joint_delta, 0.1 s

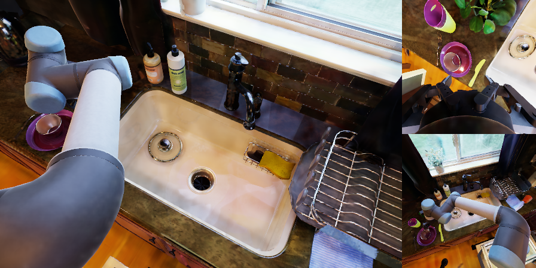R joints -138 -63 81 -114 -74 18, 610 -374 160, 26 13 -96, -87 -40 -29, 85. Camera -18 -148 805, 27 -47 -84, -88 -48 -1

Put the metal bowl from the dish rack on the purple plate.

R473444531531503472501
